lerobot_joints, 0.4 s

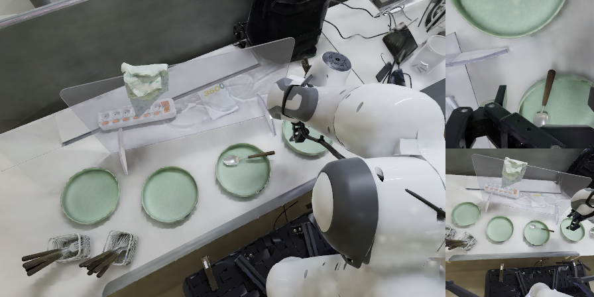R joints -28 4 -2 -141 13 144 -112, 420 -222 179, 4 10 -99, -95 32 0, 89. Camera 138 173 1039, 34 -17 -92, -45 -89 0
{"j1.pos": -28.1, "j2.pos": 4.4, "j3.pos": -1.5, "j4.pos": -141.0, "j5.pos": 12.7, "j6.pos": 144.0, "j7.pos": -112.1, "grip.pos": 100}

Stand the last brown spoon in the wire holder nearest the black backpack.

{"j1.pos": -27.3, "j2.pos": 3.3, "j3.pos": 0.8, "j4.pos": -143.4, "j5.pos": 25.2, "j6.pos": 142.3, "j7.pos": -118.6, "grip.pos": 100}
